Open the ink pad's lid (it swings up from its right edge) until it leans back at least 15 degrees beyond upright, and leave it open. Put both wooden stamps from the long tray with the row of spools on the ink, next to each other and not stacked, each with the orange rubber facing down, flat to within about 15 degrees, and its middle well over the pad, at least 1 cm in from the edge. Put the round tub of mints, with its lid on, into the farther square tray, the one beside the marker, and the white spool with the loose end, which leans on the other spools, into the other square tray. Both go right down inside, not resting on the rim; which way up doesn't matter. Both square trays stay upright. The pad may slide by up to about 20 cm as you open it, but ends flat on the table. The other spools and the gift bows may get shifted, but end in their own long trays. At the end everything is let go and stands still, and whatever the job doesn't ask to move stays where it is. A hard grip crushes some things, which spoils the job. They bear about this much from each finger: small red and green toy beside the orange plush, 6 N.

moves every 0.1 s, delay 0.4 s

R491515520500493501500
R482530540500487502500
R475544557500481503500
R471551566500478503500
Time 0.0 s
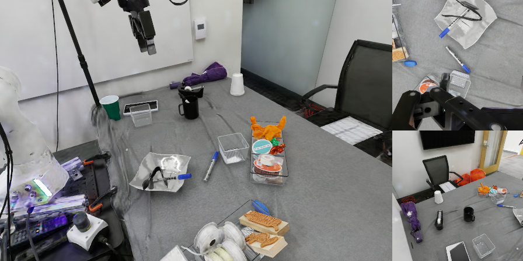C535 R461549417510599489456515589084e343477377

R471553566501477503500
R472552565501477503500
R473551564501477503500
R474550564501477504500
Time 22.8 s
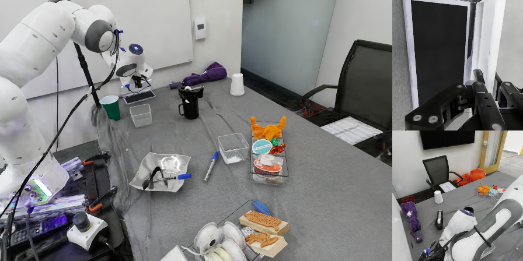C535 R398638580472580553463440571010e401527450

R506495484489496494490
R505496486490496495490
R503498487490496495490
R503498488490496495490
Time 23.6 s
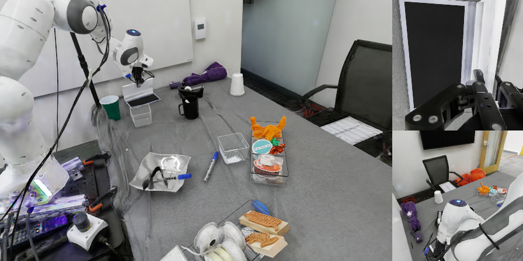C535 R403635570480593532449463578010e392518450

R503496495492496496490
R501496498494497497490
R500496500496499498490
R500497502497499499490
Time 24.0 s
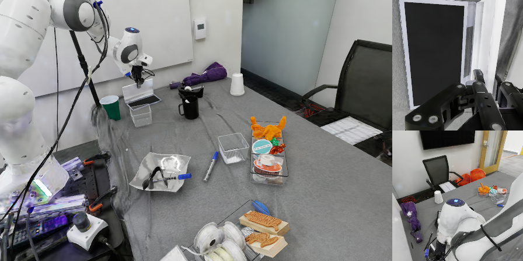C535 R404635568483595526446469578010e390517450

R499497502
R499497502
R499497502
R499498503
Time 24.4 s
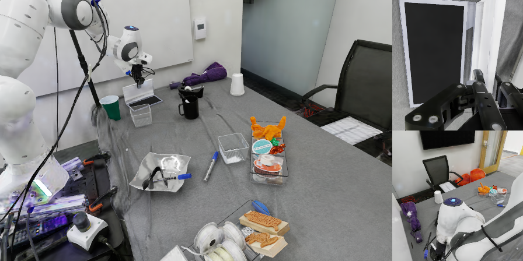C535 R405635566484596523444472578010e389516450

R499499503
R499500503
R499501502
R500502501
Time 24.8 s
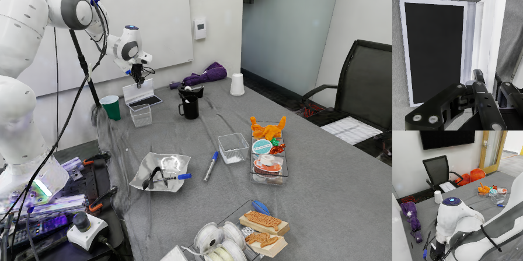C535 R405634566484597521443474578010e388516451

R501503501
R501503501
R501503501
R501503501
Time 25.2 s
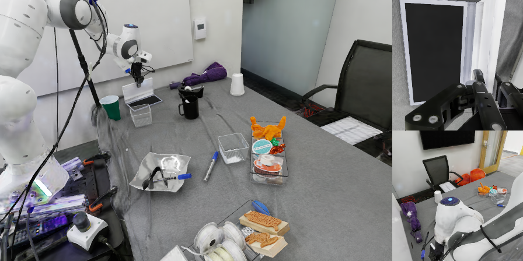C535 R404634567485597520443475578010e388516451

R501502501
R501502501
hold
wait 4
R500499500501500500527
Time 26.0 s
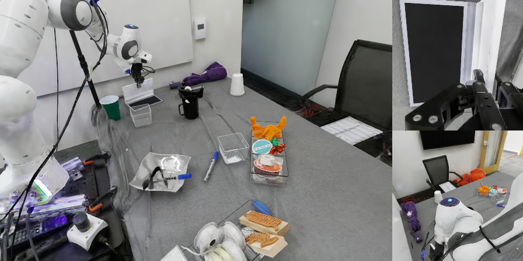C535 R404635567484597520443475578010e388517451

R500499500501500500527
R499499500501500500526
R499500500500500500518
R498500499500500500510
hold
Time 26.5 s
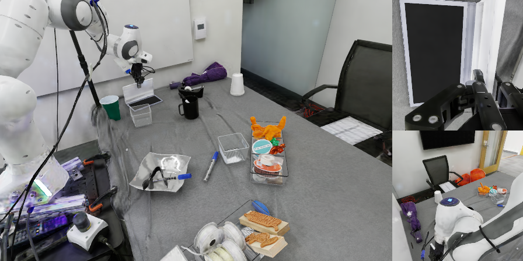C535 R405634567485597520443475578019e388517451

hold
hold
hold
hold
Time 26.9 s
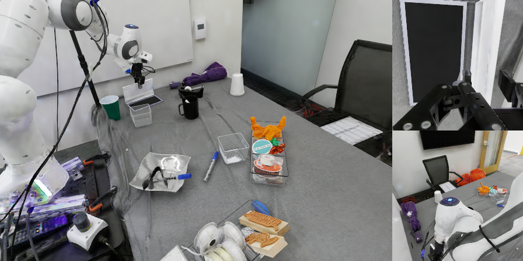C535 R405634567485597520443474578037e388517451

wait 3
R494499507503501502500
R488498516506501504500
R482498524509501507500
R479499528511501509500
R485501523509500508500
R488503523510500509500
R490504523511499509500
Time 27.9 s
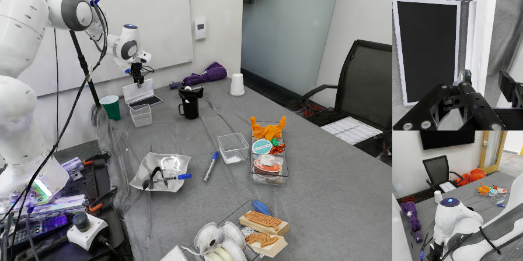C535 R402633570483595525444470577037e388518451

R490504523511499509500
R493504520509499508500
R494505518508499507500
R495504517508499506500
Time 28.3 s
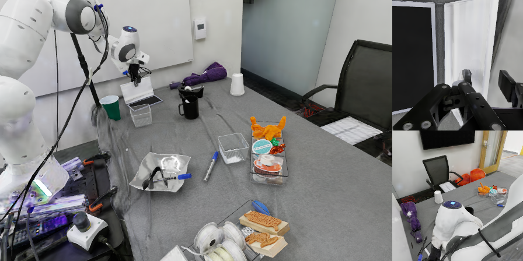C535 R396633576477591533447459575037e390520452

R495504517508499506500
R496505517508499506500
R496505516507500506500
R497505516507500505500
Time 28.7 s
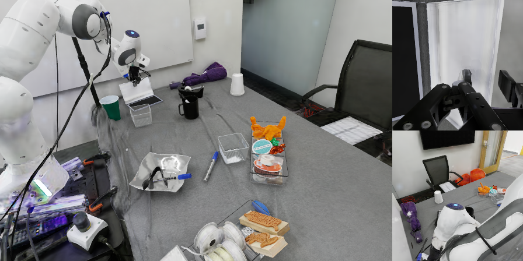C535 R394634579472587540450451571037e394522452

R498504514506500504500
R499503512504499503500
R501502510503499503500
R502501509503499502500
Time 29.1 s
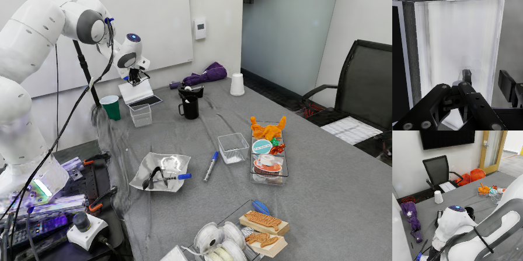C535 R392635582468584544452445569037e396525452

R502501508502500502500
R502501507
R502502506
R501502504
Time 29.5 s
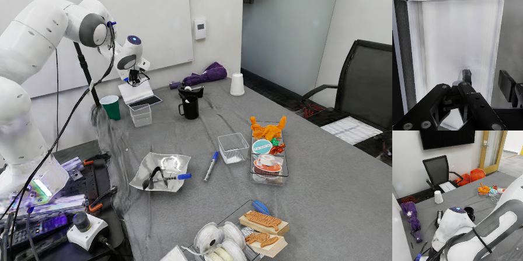C535 R391635583467583546452443567037e397527452

R499502502
hold
hold
R498499499
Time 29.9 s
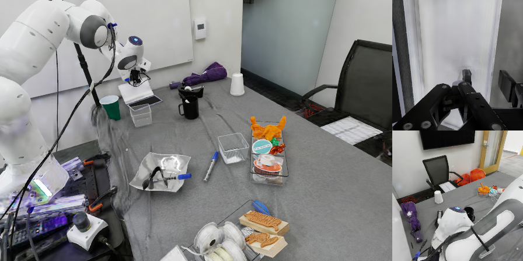C535 R392636585467581548453442566037e397528453

R499499499
hold
hold
hold
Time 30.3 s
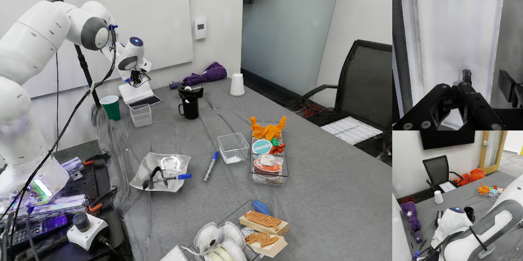C535 R392636585466581548453441566037e397529453

hold
R501500498
R501500498
R501500498
R501500498
R501500498
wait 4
R504484493
R509470487
R516452475
R521439463
R528433451
